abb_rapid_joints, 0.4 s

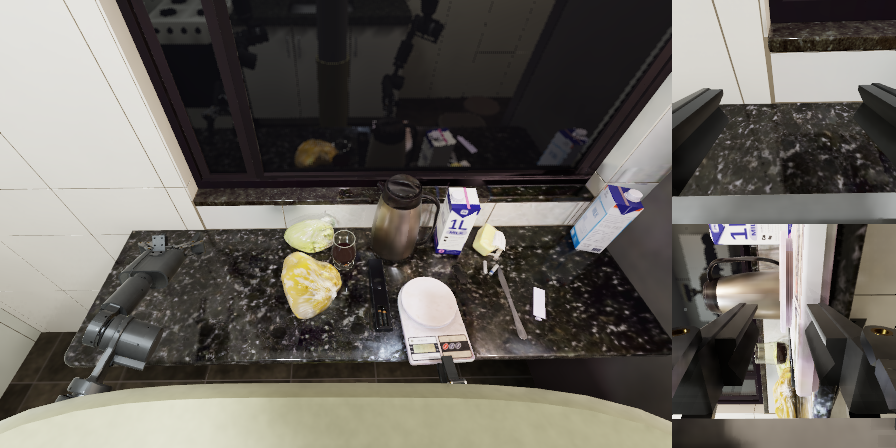R joints -112 81 53 -47 36 -74 71, 366 -251 33, 100 6 0, 0 0 -100, 32. L joints -80 -94 104 -106 31 34 -26, 652 402 161, 92 3 -40, 3 -100 0, 78. Torso joints 256. Base. Camera 118 -2 806, 67 0 -75, 0 -100 0
T_ROB_R: MoveAbsJ [-112.1,80.9,52.6,-47.4,35.8,-73.7,70.7], vmax, fine, tool0;
T_ROB_R: g_MoveTo 32.3;
T_ROB_L: MoveAbsJ [-79.6,-94.2,104.5,-106.4,30.9,34.1,-26.4], vmax, fine, tool0;
T_ROB_L: g_MoveTo 77.6;
Set_torso [255.7];
Set_base [0.0,0.0,0.0];

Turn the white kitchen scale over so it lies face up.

T_ROB_R: MoveAbsJ [-111.3,80.9,52.8,-47.7,36.0,-72.5,70.5], vmax, fine, tool0;
T_ROB_R: g_MoveTo 31.5;
Set_base [-0.1,0.0,0.0];
